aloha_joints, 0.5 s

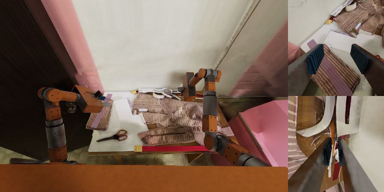R joints 137 -96 -80 -68 -9 93 -95, 629 -272 39, 36 1 -93, 93 -2 36, 12. L joints -104 -100 97 -127 -20 108 31, 487 221 128, 43 -52 -74, -77 -64 0, 52. Torso joints 131. Base. Camera 60 -1 699, 64 0 -77, 1 -100 0
[-1.807, -1.747, 1.697, -2.208, -0.357, 1.877, 0.541, 0.59, 2.394, -1.681, -1.398, -1.185, -0.164, 1.624, -1.664, 0.14, 0.131, 0.000, 0.000, 0.000]

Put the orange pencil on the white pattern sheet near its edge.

[-1.807, -1.747, 1.697, -2.208, -0.357, 1.877, 0.541, 0.59, 2.405, -1.682, -1.397, -1.153, -0.169, 1.619, -1.654, 0.12, 0.131, 0.000, 0.000, 0.000]
